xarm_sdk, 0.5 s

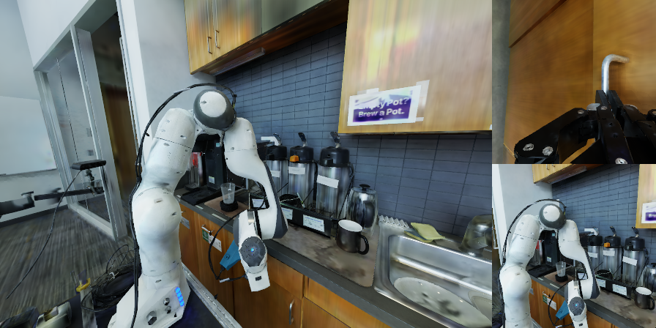R 318 -127 53, 52 39 -76, 83 -2 56, 8. Camera -151 -490 625, 75 63 -19, 64 -77 -2
arm.set_servo_cartesian([318.1, -127.1, 53.5, 143.9, -19.5, 102.0])
arm.set_gripper_position(75)

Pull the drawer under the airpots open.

arm.set_servo_cartesian([214.2, -127.5, 47.9, 157.6, -20.8, 97.0])
arm.set_gripper_position(223)
